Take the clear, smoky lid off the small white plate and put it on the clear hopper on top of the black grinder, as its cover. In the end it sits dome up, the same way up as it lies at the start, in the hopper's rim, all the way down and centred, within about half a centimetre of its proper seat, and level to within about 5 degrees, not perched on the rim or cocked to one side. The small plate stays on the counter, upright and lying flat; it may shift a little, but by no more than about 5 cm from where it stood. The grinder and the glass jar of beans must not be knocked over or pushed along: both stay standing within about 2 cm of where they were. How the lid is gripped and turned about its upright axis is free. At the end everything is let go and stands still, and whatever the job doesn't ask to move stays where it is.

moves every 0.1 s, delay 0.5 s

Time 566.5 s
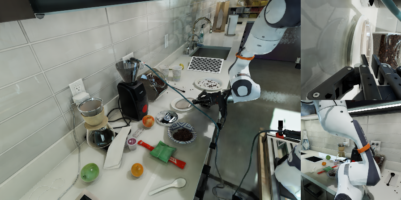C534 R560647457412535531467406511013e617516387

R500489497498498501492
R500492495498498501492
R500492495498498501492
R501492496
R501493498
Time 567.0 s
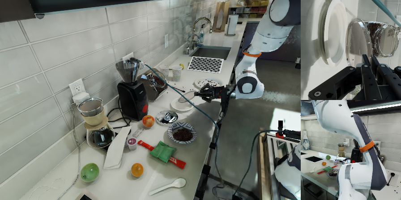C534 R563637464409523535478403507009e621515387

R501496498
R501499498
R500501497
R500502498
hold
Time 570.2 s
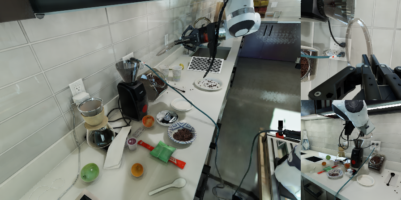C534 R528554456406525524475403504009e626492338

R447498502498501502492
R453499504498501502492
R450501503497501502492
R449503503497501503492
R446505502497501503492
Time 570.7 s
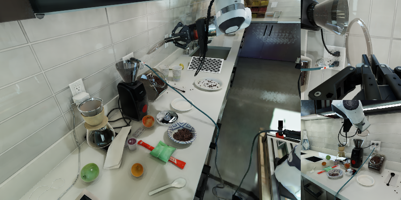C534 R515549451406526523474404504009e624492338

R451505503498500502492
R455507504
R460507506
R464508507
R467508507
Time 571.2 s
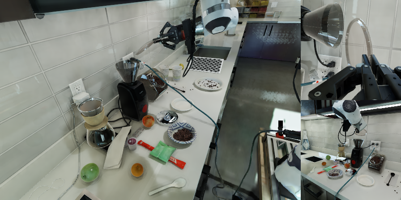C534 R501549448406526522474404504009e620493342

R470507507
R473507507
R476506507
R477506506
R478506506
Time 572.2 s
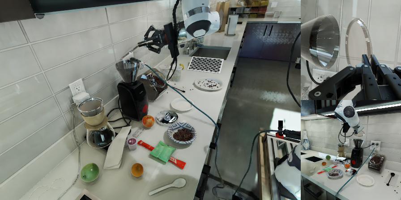C534 R484551445406526521474404506009e613496349

R488505506
R489505505
R492504504
R496501504
R500499503
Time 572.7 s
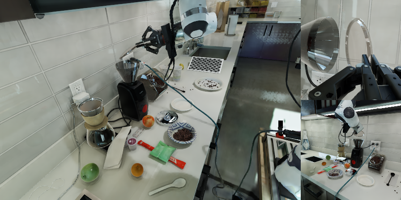C534 R481552445406526521475403506009e612497350

R502498501
R503498500
R502499498
R502499497
R502499497
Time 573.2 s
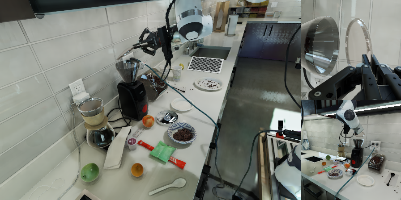C534 R478553446406525522475403506009e609498353

R502499498
R502499498
R502499498
R502499498
R502500498
R502501498
R502501498
R502502498
R501501498
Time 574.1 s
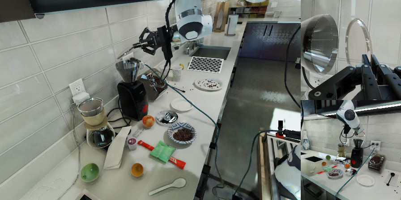C534 R478553447406525522476403506009e609498353

hold
hold
hold
hold
R496503500
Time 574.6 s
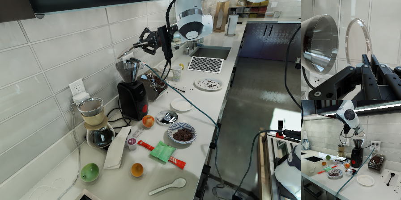C534 R478553447406525522475403506009e609498353

R494506501
R492508501
R490509502
R489511504
R490510505
R490510506
R490510507
R491508508
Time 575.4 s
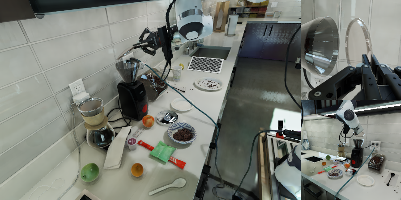C534 R478553446406525522476403506009e609498353

R491506508
R492503508
R492502508
R492501508
R492501508
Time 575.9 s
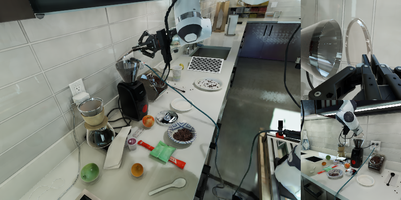C534 R477556445406525522475403507009e609498353

R493501507
R494502505
R496502503
R498501501
hold
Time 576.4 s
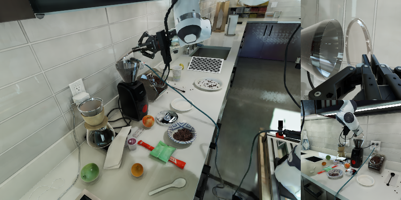C534 R476557445406525522475403506009e608499354

R501499499
R501498498
R502499498
R502499498
R502499499
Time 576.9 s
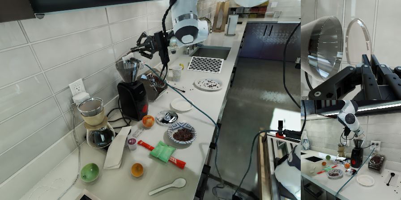C534 R474558447406525522476403506009e607500356

R502499499
R502499499
R502499499
R501502499
R500506499
R498507499
R496509499
R496509499
R497508500
R500509500499499498514
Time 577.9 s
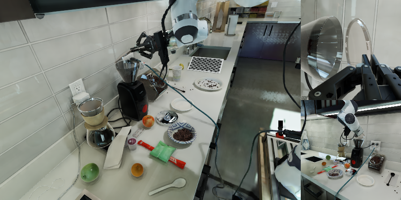C534 R474558447406525522476403506009e606500356

R502510500499499496508
R503515499499499494515
R504519498498499492513
R506524497496499491505
R507527495496499490500
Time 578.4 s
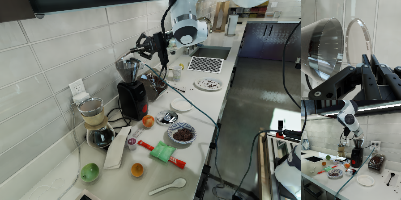C534 R474558447406525522476403506009e606500356

R508527495495499489500
R509527495495499488500
R508523495495499488500
R508520495495499489500
R507516494496499489500
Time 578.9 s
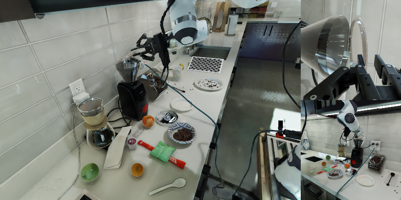C534 R475562447408531523470405506024e606500356

R508513494496500490500
R510510494496500492500
R512508493497500495500
R517506493498500496500
R521505492498500497500
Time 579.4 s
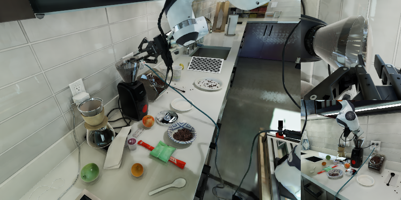C534 R478568446412543521458410508024e606500356

R531501490498500497519
R536497489498500498519
R532496488498499498516
R534482486497498499528
R536469484497498499521
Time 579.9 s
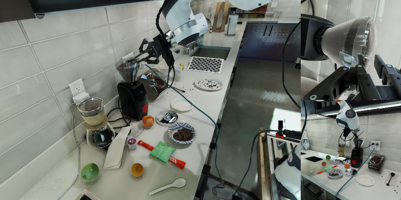C534 R480570446415548520453412510024e607499355

R530474486496498499519
R522484486496498499509
R514498487496498499500
R509508490496497498500
R507510492496497498500
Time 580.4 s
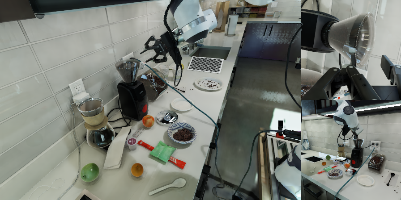C534 R489566445416549522452413509050e611496350

R505509494496497498500
R505505496497498499500
R503501498
R502499498
R501498499
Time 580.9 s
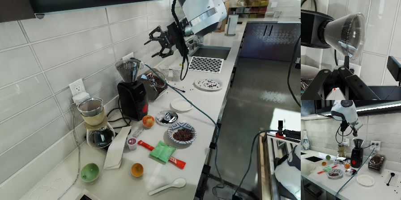C534 R495559443415548522452413509064e616494344

hold
hold
hold
hold
hold
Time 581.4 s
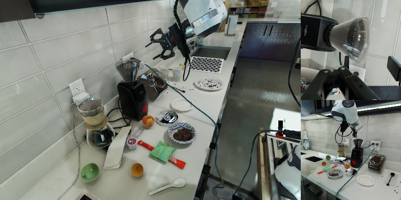C534 R496561442415550519451413511064e617494344

hold
hold
hold
hold
hold
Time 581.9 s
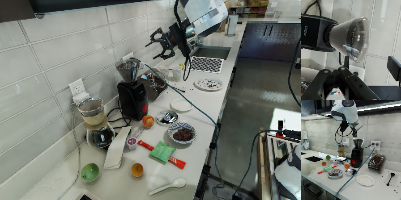C534 R496561441415550519451413511064e617494343

hold
hold
hold
hold
hold
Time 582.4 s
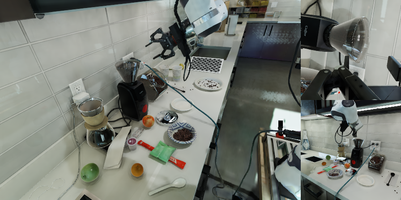C534 R496561442415550519451413511064e617494343

done
